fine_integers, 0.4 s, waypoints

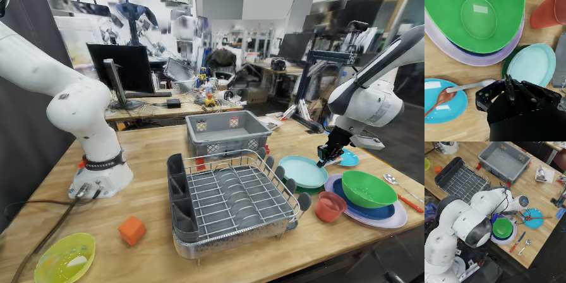R 572 -33 66, 1 25 -97, 2 97 25, 3. Camera 170 565 528, 81 -24 -54, -27 -96 2
57239,-3330,6646,259,31112,3973,253

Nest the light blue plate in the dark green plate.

57299,-3301,5638,231,31102,3993,19
